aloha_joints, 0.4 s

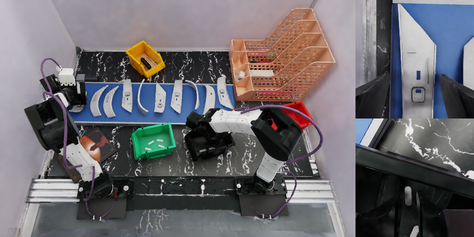R joints 51 99 53 -54 30 109, 202 -144 20, 30 -43 -85, -82 -58 0, 16. L joints 30 104 60 -2 20 21, 408 481 55, 73 2 -68, 2 -100 -2, 68. Camera -203 36 946, 49 -2 -87, -2 -100 1
[0.515, 1.823, 1.048, -0.033, 0.349, 0.369, 0.76, 0.896, 1.720, 0.919, -0.936, 0.519, 1.902, 0.18]

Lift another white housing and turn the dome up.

[0.508, 1.845, 1.030, 0.015, 0.361, 0.361, 0.77, 0.898, 1.730, 0.912, -0.910, 0.520, 1.905, 0.10]
